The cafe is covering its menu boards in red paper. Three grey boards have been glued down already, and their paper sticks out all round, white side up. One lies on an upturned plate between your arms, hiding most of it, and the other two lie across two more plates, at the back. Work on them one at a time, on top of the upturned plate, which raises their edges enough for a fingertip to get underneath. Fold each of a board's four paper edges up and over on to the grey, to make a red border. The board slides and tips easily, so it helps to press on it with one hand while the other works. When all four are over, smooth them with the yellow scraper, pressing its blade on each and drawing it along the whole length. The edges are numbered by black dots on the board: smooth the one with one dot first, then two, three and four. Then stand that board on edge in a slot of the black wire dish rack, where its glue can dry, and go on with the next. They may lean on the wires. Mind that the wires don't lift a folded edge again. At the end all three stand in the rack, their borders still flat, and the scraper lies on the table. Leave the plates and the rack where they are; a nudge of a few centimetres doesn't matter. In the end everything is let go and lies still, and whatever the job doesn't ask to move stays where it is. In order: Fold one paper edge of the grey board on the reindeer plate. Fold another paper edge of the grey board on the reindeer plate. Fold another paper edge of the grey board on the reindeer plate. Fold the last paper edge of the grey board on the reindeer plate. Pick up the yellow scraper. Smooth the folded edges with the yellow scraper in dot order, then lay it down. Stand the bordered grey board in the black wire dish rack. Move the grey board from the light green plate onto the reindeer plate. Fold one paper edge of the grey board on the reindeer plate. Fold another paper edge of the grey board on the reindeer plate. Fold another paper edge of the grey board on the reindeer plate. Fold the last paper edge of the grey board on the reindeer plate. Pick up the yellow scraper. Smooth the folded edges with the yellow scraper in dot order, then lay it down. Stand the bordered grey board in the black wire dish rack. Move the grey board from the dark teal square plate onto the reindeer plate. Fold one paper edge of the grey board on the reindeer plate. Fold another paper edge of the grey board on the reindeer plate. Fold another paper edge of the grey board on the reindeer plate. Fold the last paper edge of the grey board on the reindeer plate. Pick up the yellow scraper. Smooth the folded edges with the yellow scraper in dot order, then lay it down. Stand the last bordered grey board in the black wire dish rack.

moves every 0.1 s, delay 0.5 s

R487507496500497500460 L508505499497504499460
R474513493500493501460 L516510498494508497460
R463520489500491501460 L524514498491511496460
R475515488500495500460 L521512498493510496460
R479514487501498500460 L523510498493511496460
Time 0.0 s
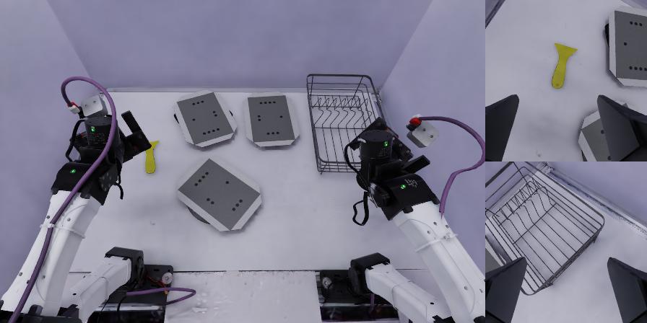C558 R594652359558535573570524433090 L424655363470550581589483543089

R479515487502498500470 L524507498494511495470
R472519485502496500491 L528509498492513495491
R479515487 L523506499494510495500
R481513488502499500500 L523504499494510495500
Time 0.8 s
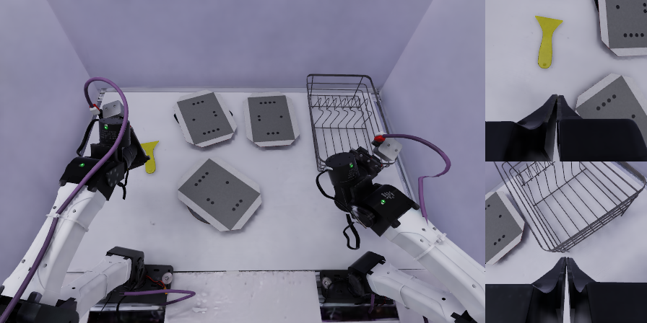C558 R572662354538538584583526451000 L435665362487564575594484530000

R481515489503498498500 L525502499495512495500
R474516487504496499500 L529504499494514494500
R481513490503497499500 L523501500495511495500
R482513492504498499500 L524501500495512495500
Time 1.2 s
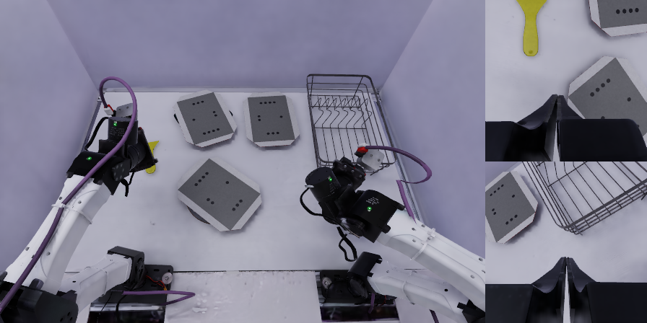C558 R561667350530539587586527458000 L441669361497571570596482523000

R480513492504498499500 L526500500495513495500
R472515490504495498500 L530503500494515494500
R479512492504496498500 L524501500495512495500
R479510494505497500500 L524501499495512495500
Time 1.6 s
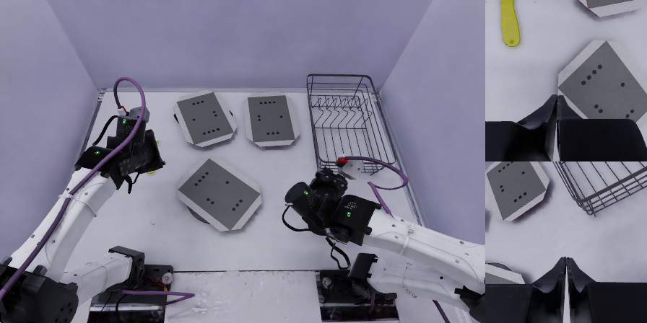C558 R551673346523540589589528465000 L447673360507576564597479515000

R476509495506496501500 L526501499495513494500
R467513492506494501500 L530503499494514494500
R475510495506496501500 L525501499495512494500
R475509495506496502500 L525501499495513494500
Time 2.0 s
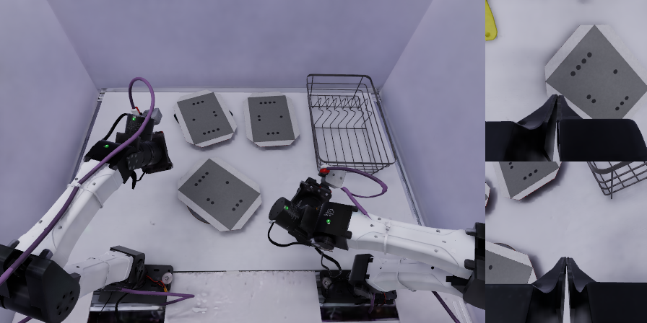C558 R542679342516542589592526471000 L454676360516581557597476507000

R473509496506495502500 L527500500495513493500
R466512493506493502500 L531503499493515493500
R475509495506495501500 L526501499495513494500
R478514497506496501500 L530504498493515493500
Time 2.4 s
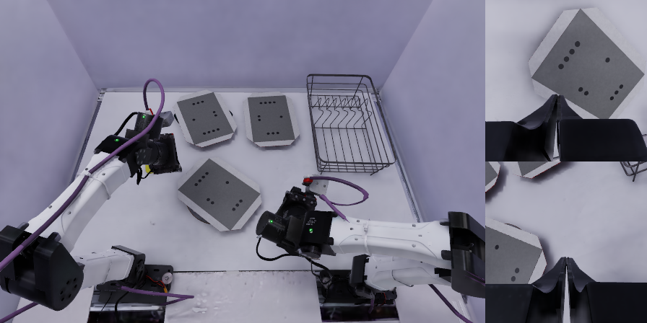C558 R533685339509542590594527479000 L460680359525584548596472499000

R480519498506496501500 L534505497492517492500
R485517499505497499500 L531503499493515492500
R491522500505498499500 L534507496491517492500
R496524502505500500500 L537507495490518490500
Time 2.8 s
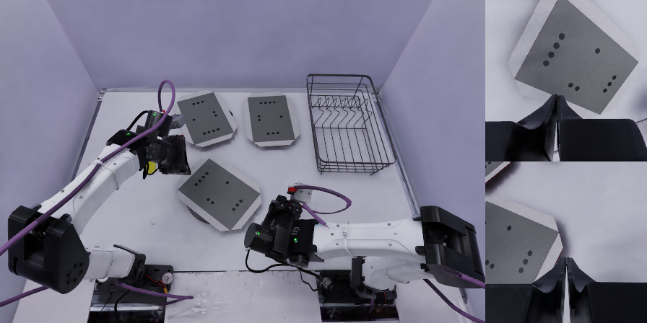C558 R523690336501541591594530486000 L466684358533586538594467492000

R500533503505501500500 L538511496491519490500
R501538503505501499500 L535517495491517491500
R499522503505501501500 L524521496495512492500
R497506503506501502500 L517522501499508493500
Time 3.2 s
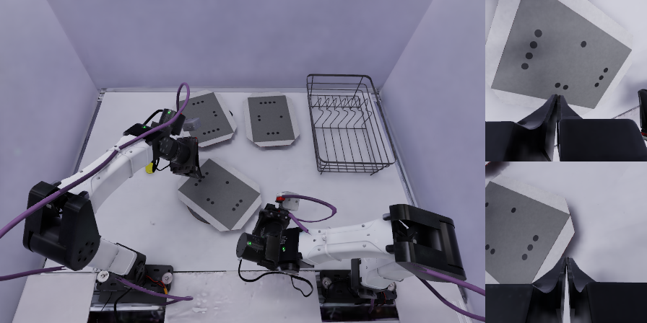C558 R518697334496541591595531490000 L473688358541588526591462485000

R496493504506501503500 L512519503500505494500
R499492503506501501500 L509520501498504497500
R502493503505501499500 L507519500496503498500
R504494503505501498500 L506518499495503499500
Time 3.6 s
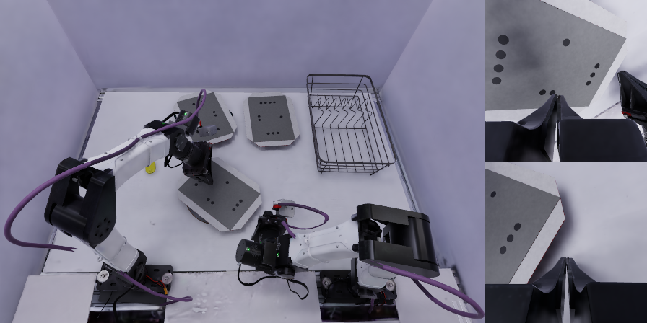C558 R519710334498541591596528490000 L482696356547588509587456477000

R504495503504501498500 L505517498494503499500
R504496502503501498500 L505517498494503500500
R503498501 L500515497496503502500
R502499500 L495514496498503504500
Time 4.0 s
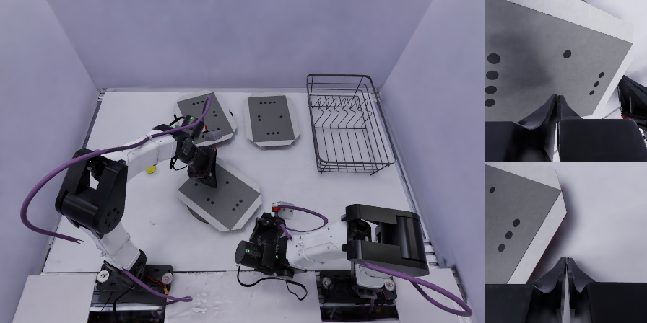C558 R517710334496540591594532490000 L483702357549587507586454476000

L489518494498502507500
L489518494498502508500
L487520493498502509500
L485522492498502510500
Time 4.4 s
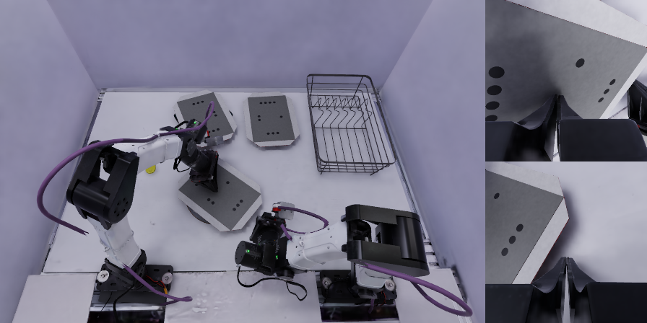C558 R518708335497537593594532491000 L484707356548588502586454478000

L483524491497503511500
L481526490497503512500
L479528489497503513500
L477530488497503514500
L476530488497503515500
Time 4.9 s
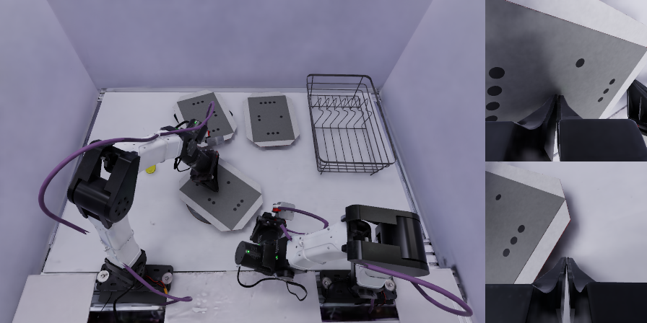C558 R518708335497536593595531491000 L484707356548588501586453478000

L476530488497503515500
L477530488497503514500
L477530488497503514500
L477530488497503515500
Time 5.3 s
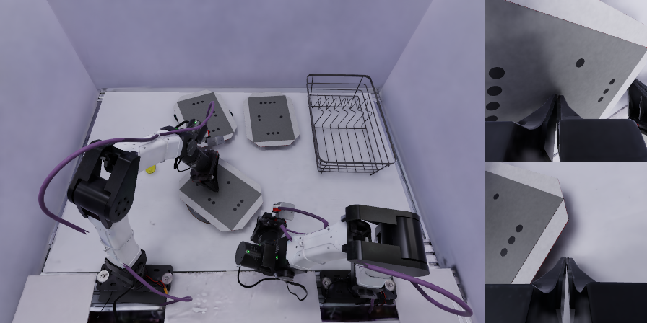C558 R518708335498537593595530491000 L484707356548588501586453478000

L477530488497503515500
L476530488497503515500
L476530488497503515500
L477530488497503514500
R491502499497498505500 L476530488497503515500
R484504498494497509500 L476530488497503515500
R479503499493497513500 L477530488497503515500
R478501501493498515500 L477530488497503514500
R484492504501500512500 L476530488497503515500
R492483508508503510500 L477530488497503515500
R497477510513506508500 L477530488497503515500
R502473511516508506500 L476530488497503515500
R498474512514508509500 L477530488497503514500
R492477511510506513500 L477530488497503514500
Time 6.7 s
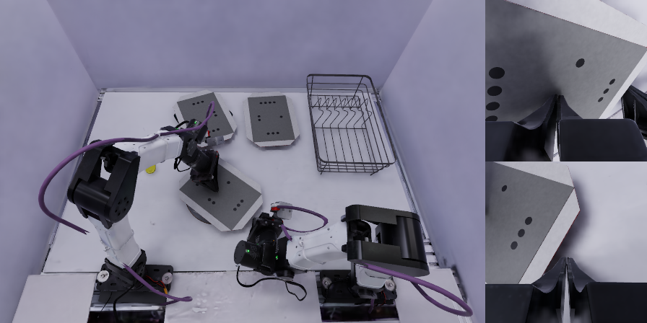C558 R514709334492540591593537492000 L484707356548588501586453478000

R486482511505504516500 L477530488497503514500
R482486510501502518500 L477530488497503515500
R478491509497499519500 L477530488497503515500
R475495509493496520500 L477530488497503515500
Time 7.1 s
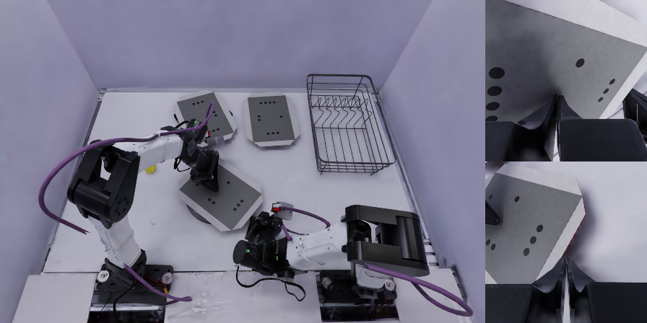C558 R513705335493532594590543492000 L484707356548588501586453478000

R473503507488493518500 L477530488497503514500
R472508503484490516500 L476530488497503514500
R476515498481488512500 L477530488497503515500
R478519495480486509500 L477530488497503515500
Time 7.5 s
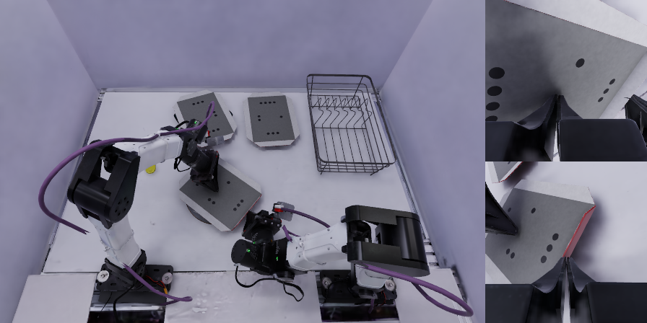C558 R510702337491529595585551492000 L484707356548588501586453478000

R484507496490492507500 L477530488497503514500
R490498497498497505500 L477530488497503514500
R496490498506502503500 L477530488497502515500
R499483501512506503500 L477530488497502515500
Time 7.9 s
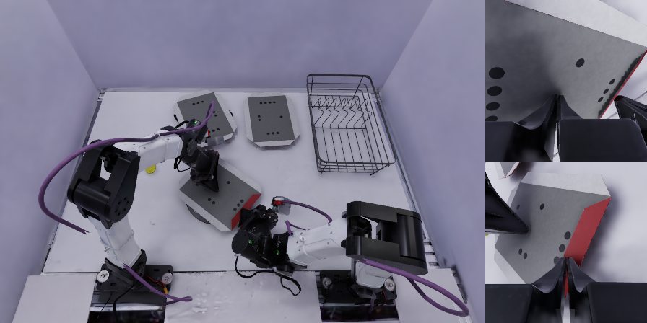C558 R505704338483539591579561489000 L484707356548588501586453478000

R501469504511506503500 L477530488497502515500
R503458509508505503500 L476530488497502514500
R503462512505500501500 L476530488497502515500
R501468513503496500500 L477530488497502515500
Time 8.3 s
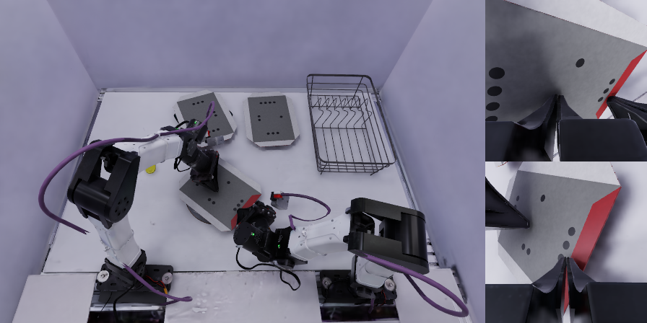C558 R503704338478542588576564488000 L484707356548588501586453478000

R501483514501493497500 L477530488497502515500
R500494513499490495500 L476530488497502514500
R498497509499489497500 L476530488497502515500
R497498504499491499500 L477530488497502515500
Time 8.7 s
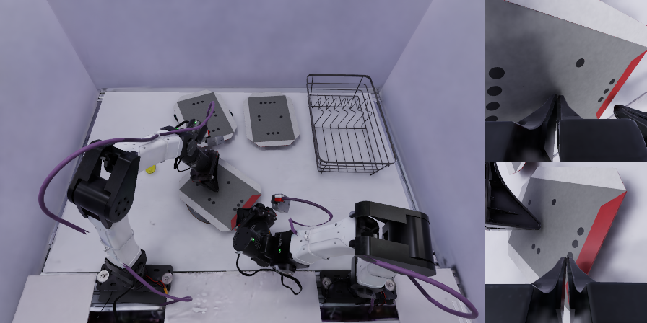C558 R503698338479536591575566492000 L484707356548588501586453478000

R495498502499493501500 L477530488497502514500
R494497501500495502500 L477530488497502514500
R495497502500497502500 L477530488497502515500
R496497503500498503500 L477530488497502515500
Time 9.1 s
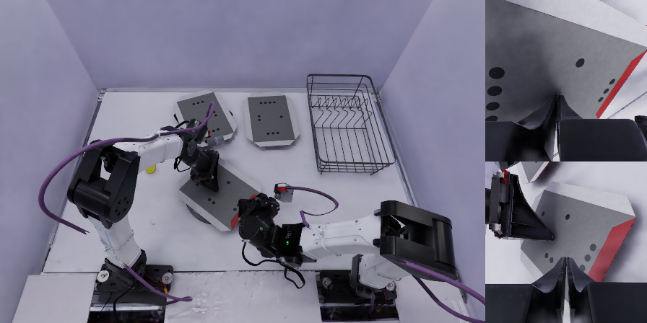C558 R505692342476535591577564495000 L484707356548588501586453478000

R497496503500499503500 L477530488497502514500
R497497503500499503500 L477530488497502514500
R498497502 L477530488497502515500
R499498501 L476530488497502515500
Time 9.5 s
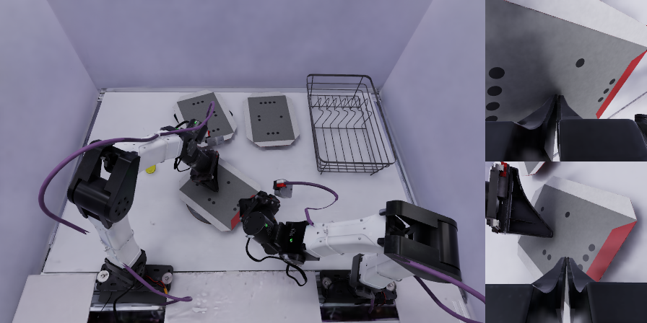C558 R504692341472537589579562499000 L484707356548588501586453478000

L477530488497502514500
L477530488497502514500
L477530488497502515500
L477530488497502515500
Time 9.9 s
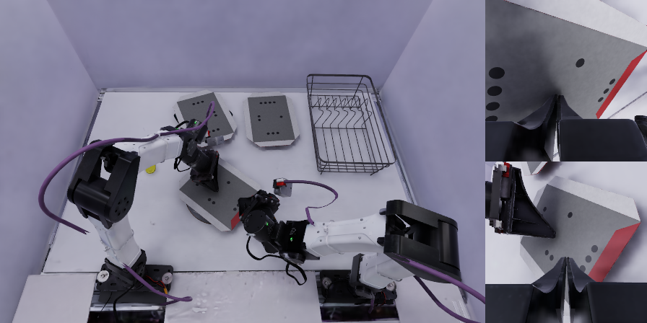C558 R504692342470536588577563500000 L484707356548588501586453478000

R502501506499493497500 L477530488497502515500
R504501513498485495500 L476530488497502515500
R505500518498479494500 L476530488497502514500
R501498517497473494500 L477530488497502514500
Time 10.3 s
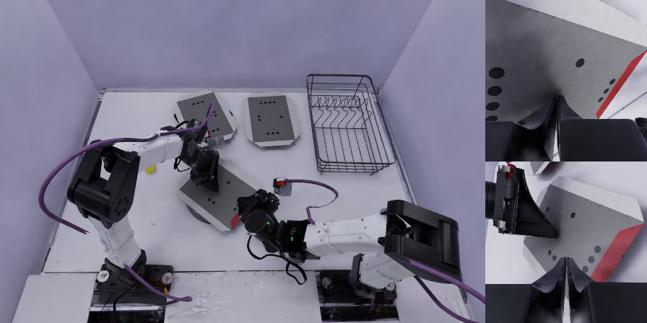C558 R503691342470536588577564500000 L484707356548588501586453478000

R494498512497469493500 L477530488497502515500
R492500509497467493500 L477530488497502515500
R490499507497466493500 L477530488497502515500
R489496508497465493500 L476530488497502515500
R488494510497465494500 L476530488497502515500
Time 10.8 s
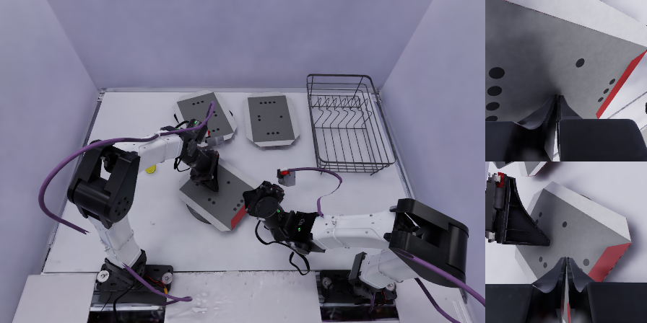C558 R508692349463540584579560506000 L484707356548588501586453478000

R489497510496465493500 L477530488497502514500
R492503508495465492500 L477530488497502515500
R494505506494465491500 L477530488497502515500
R495504505494466492500 L477530488497502515500
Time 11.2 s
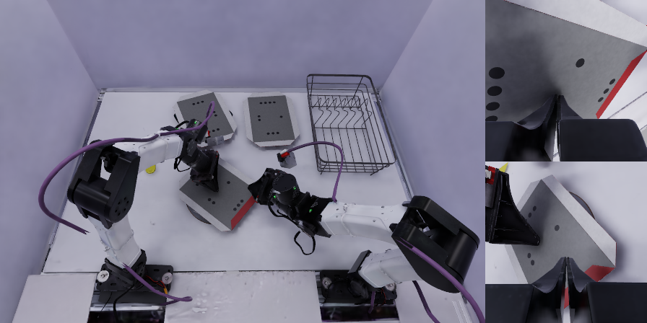C558 R510693354449546572580556521000 L484707356548588501586453478000

R497504505494466492500 L476530488497502515500
R498504504493466492500 L476530488497502514500
R500505504492467492500 L477530488497502515500
R502506502492467492500 L477530488497502515500
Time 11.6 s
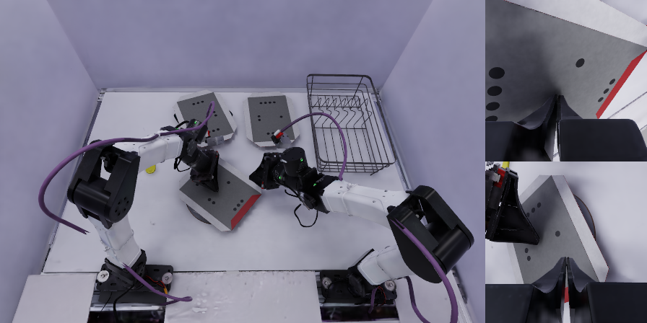C558 R510691362435551556575551541000 L484707356548588501586453478000

R503508500491467492500 L477530488497502515500
R503516495491472494500 L476530488497502515500
R503523492492478495500 L477530488497502515500
R502532485492485498500 L477530488497502514500
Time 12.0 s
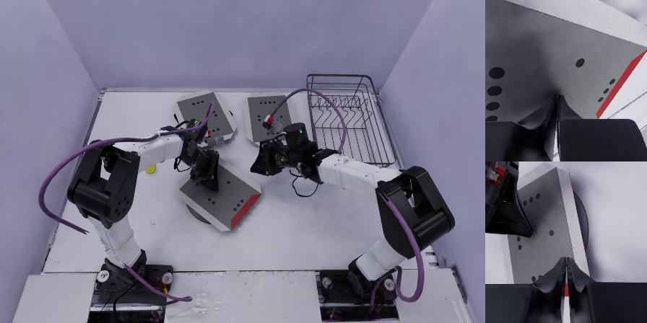C558 R511690369426559533564546561000 L484707356548588501586453478000

R500532487493490499500 L476530488497502515500
R497527492495494501500 L476530488497502515500
R497520493496496502500 L477530488497502515500
R497519493496497503500 L477530488497502515500
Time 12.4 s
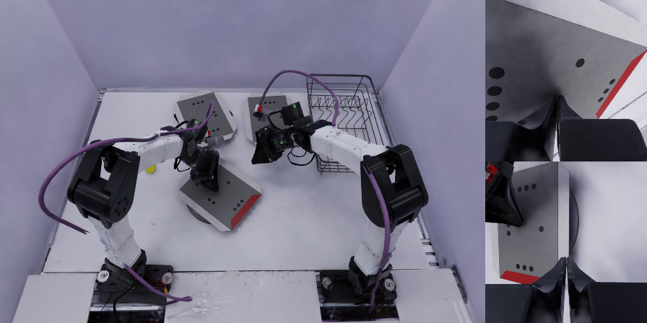C558 R512693374426565514552544574000 L484707356548588501586453478000

R496517495497497503500 L477530488497502515500
R495517496497497503500 L476530488497502515500
R496517496496497503500 L477530488497502514500
R496516495496498502500 L477530488497502515500
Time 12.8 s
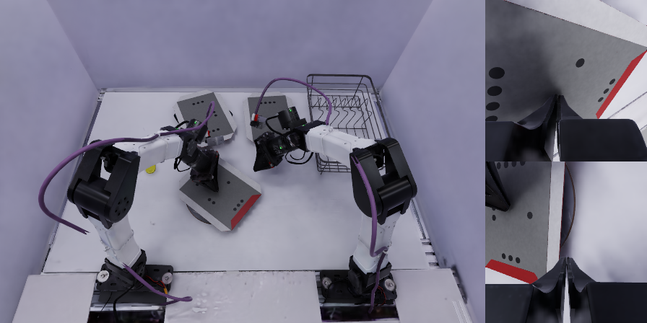C558 R513700372427568507549544575000 L484707356548588501586453478000

R496516495496498502500 L477530488497502515500
R496515495496498502500 L476530488497502515500
R496515495496498502500 L477530488497502514500
R496512494496498502500 L477530488497502514500
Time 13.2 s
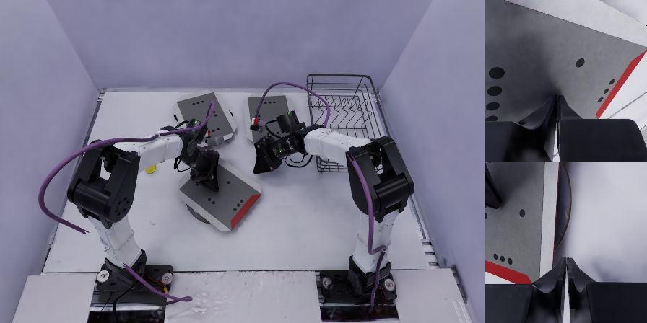C558 R513704372427568507548544576000 L484707356548588501586453478000

R497510494496498502500 L477530488497502515500
R497507494496498502500 L477530488497502515500
R497507494496498502500 L477530488497502515500
R497507494496498502500 L477530488497502514500
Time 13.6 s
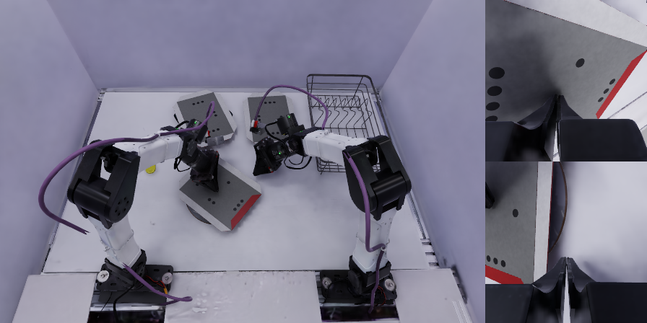C558 R513707372427568507548544576000 L484707356548588501586453478000

R497507494496498502500 L476530488497502514500
R497506494496498502500 L476530488497502515500
R498504495497499502500 L477530488497502515500
R498501497 L477530488497502515500
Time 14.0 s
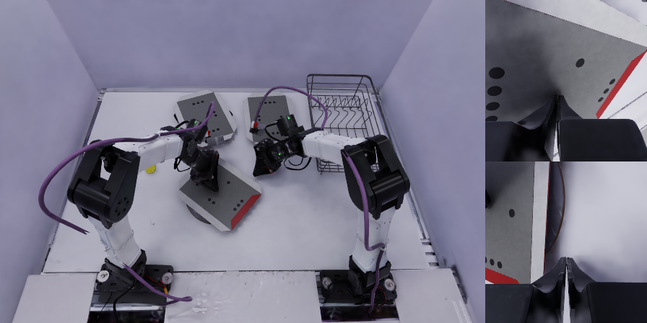C558 R513708372427568507548544576000 L484707356548588501586453478000

R499499499 L477530488497502515500
L477530488497502514500
L477530488497502514500
L477530488497502515500
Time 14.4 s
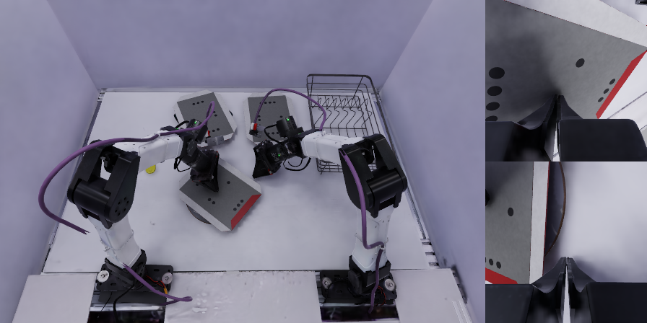C558 R512710371426567504546547575000 L484707356548588501586453478000

L477530488497502515500
R499501495499500498500 L476530488497502515500
R498503490497499496500 L477530488497502515500
R496503485495498497500 L477530488497502515500
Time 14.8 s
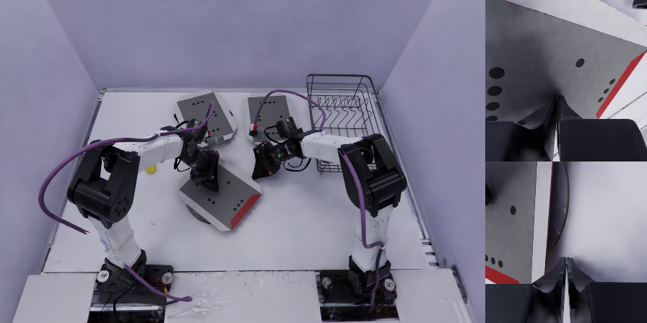C558 R512710370425566503545548575000 L484707356548588501586453478000

R494502481494497498500 L476530488497502515500
R492493485494495505500 L477530488497502514500
R489485488495494512500 L477530488497502514500
R489479492496493516500 L477530488497502515500
R489476495497493518500 L477530488497502515500
R490478493497494516500 L477530488497502514500
R489481489496493513500 L476530488497502514500
R487486483495493509500 L477530488497502515500
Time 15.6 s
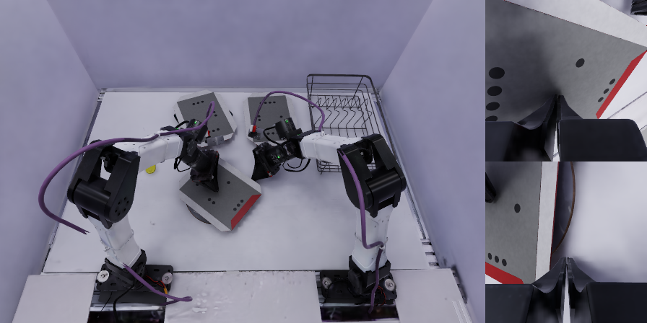C558 R511709368423564499541552575000 L484707356548588501586453478000

R487489479494493506500 L477530488497502515500
R488494476493493503500 L477530488497502514500
R488498472492493500500 L477530488497502515500
R489504470492494495500 L477530488497502515500
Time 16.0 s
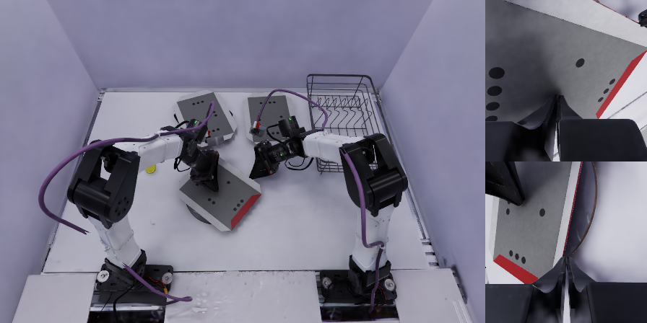C558 R509704367416554494532558575000 L484707356548588501586453478000

R491510470492495490500 L477530488497502515500
R496517474494498485500 L476530488497502515500
R502524481497501480500 L477530488497502514500
R503513489498500488500 L477530488497502515500
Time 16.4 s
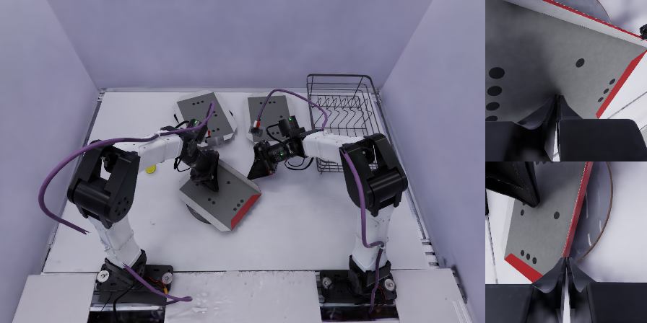C558 R507702365413549489525561575000 L484707356548588501586453478000

R502500494497500498500 L477530488497502515500
R501491495496498505500 L476530488497502515500
R499484497495497510500 L476530488497502515500
R497471494496498509500 L477530488497502514500
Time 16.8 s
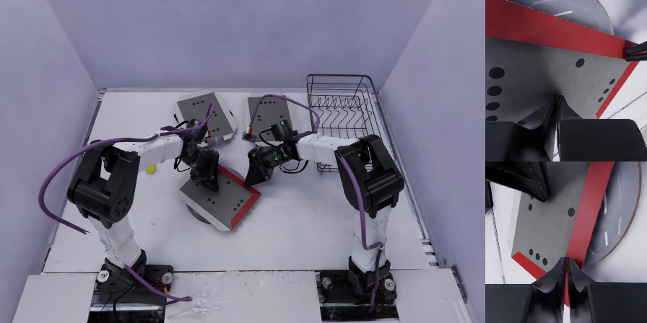C558 R504705359418554484527562574000 L484707356548588501586453478000

R496460494498499506500 L477530488497502514500
R490461488505502498500 L477530488497502515500
R485462484512504493500 L477530488497502515500
R480469480518506488500 L477530488497502514500
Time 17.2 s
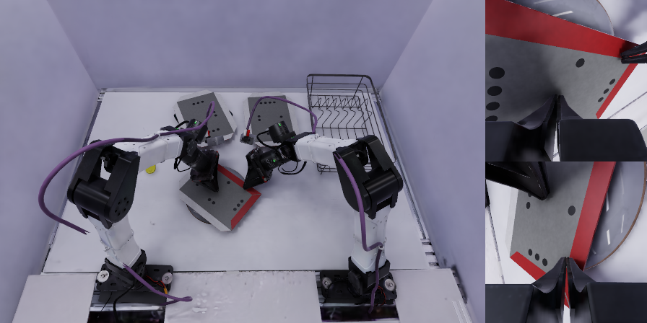C558 R504704358417552482525564573000 L484707356548588501586453478000

R478484476520508484500 L477530488497502514500
R480496480521511482500 L477530488497502515500
R483502486522514481500 L477530488497502515500
R484500491523516482500 L477530488497502514500
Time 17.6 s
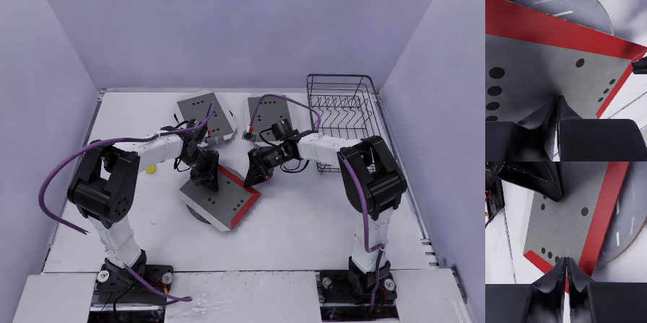C558 R503697357415551484524564573000 L484707356548588501586453478000

R484496493525516483500 L477530488497502514500
R484493494526516483500 L477530488497502515500
R486492494526517483500 L477530488497502515500
R487491494526517484500 L477530488497502514500
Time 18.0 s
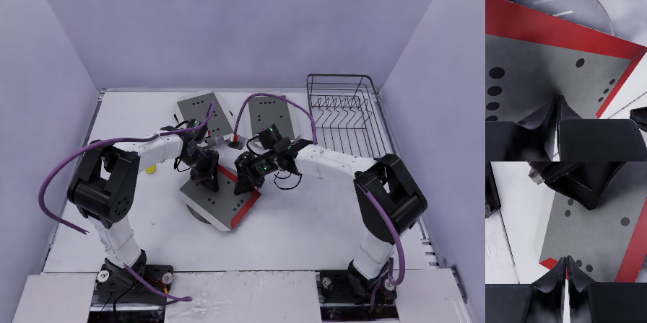C558 R497693347422562493531549582000 L484707356548588501586453478000

R487489495526517484500 L477530488497502514500
R487485497527518485500 L477530488497502514500
R485484498527518485500 L477530488497502515500
R487489497527518484500 L477530488497502515500
